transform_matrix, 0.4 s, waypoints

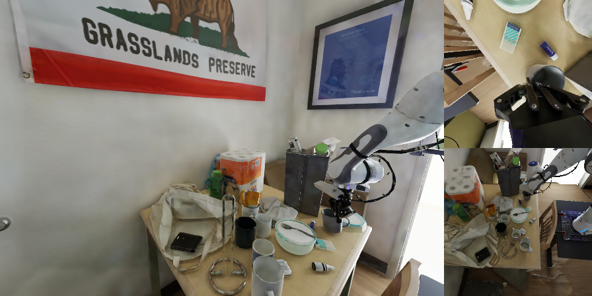R 469 -280 85, -3 0 -100, 86 -51 -3, 6. Camera 262 582 563, 77 -60 -20, -61 -79 2
matrix: 0.509 0.860 -0.030 0.469 0.861 -0.509 0.001 -0.280 -0.015 -0.026 -1.000 0.085; gripper: 0.006

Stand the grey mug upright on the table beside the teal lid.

matrix: 0.509 0.861 -0.002 0.469 0.861 -0.509 0.002 -0.281 0.001 -0.002 -1.000 0.079; gripper: 0.021
